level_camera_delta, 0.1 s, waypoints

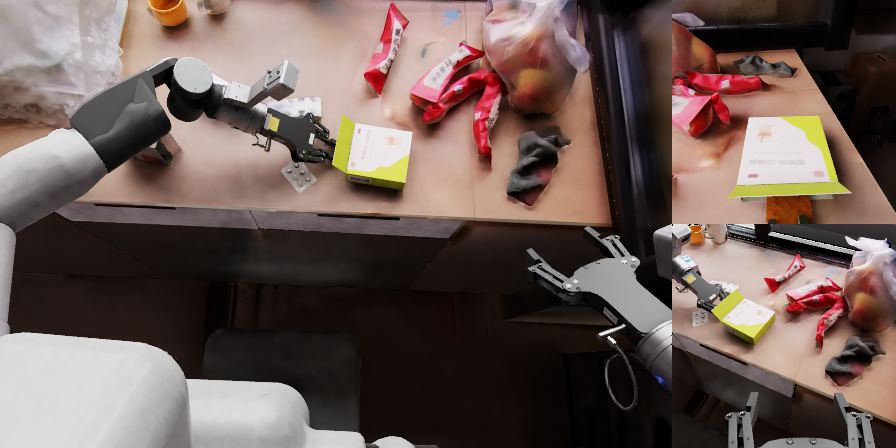R 278 529 139, -28 57 77, 94 0 34, 70. L -4 746 382, 85 50 -15, -17 0 -99, 21. Camera 758, 1 95 31, 100 -1 0

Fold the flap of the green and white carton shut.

L513500496500500500499
